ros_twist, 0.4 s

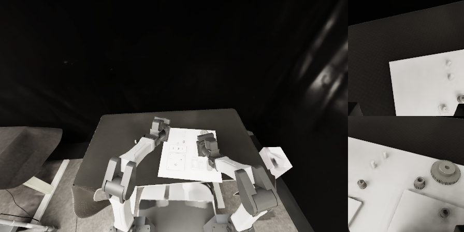R 420 -154 42, 80 18 -57, 22 -97 1, 38. L 492 87 102, 74 -25 -62, -32 -95 0, 35. Camera -58 20 865, 70 0 -72, -2 -100 -2

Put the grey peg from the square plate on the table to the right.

right_twist: {linear: {x: 0.001, y: 0.000, z: 0.001}, angular: {x: 0.00, y: 0.00, z: 0.00}}
right_gripper: {position: 0.038}
left_twist: {linear: {x: -0.015, y: -0.129, z: -0.039}, angular: {x: 0.02, y: 0.04, z: -0.24}}
left_gripper: {position: 0.036}
